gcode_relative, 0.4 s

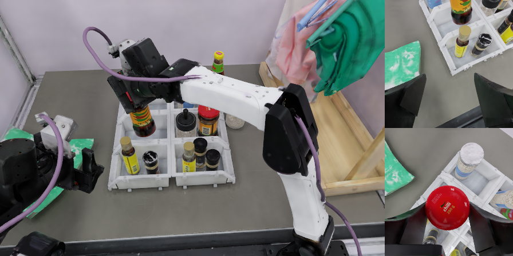R 388 114 211, 64 50 -59, 63 -78 2, 67. L 195 220 195, 83 -36 -42, -40 -91 -1, 81. Camera -197 -7 765, 64 -4 -76, -6 -100 0

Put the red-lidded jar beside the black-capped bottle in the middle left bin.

T1 G91 G1 X0.3 Y0.2 Z0.1 A-0.1 B-0.2 C0.2 S26.3
T2 G91 G1 X-0.3 Y-0.1 Z0.0 A0.2 B-0.2 C0.2 S82.2
